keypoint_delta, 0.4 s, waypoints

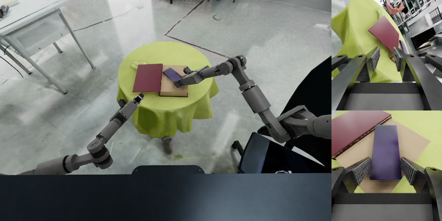R 71 600 560, -42 74 52, 77 0 63, 63. L -142 571 418, 26 42 87, 65 -74 16, 30. Base. Camera 656, -1 85 52, 100 2 0

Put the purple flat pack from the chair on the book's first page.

R499501502534501526470501474 L501500500501497501496504498 B500500501
